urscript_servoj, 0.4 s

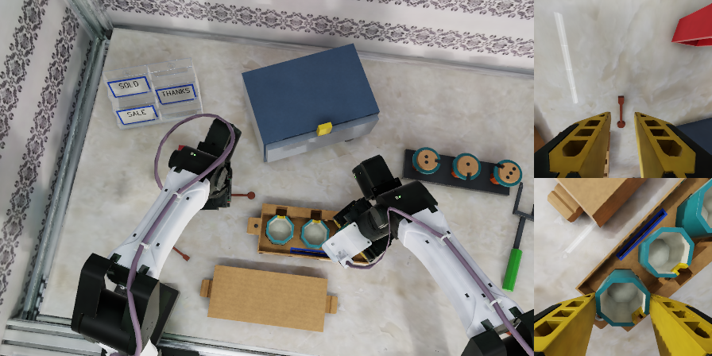R joints 30 117 90 -65 -14 -106, 306 -83 62, -15 19 -97, 70 71 3, 58. L joints -15 112 82 -55 1 -110, 369 209 53, 7 -2 -100, 99 11 7, 26. Camera 188 83 946, 24 3 -97, 13 -99 0
servoj([0.5256, 2.0387, 1.5674, -1.1379, -0.2523, -1.8471]) # right
rq_move(97) # right
servoj([-0.2571, 1.9590, 1.4334, -0.9638, 0.0152, -1.9268]) # left
rq_move(183) # left

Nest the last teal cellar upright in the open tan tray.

servoj([0.5314, 2.1036, 1.5993, -1.1412, -0.2463, -1.8497]) # right
rq_move(208) # right
rq_move(185) # left
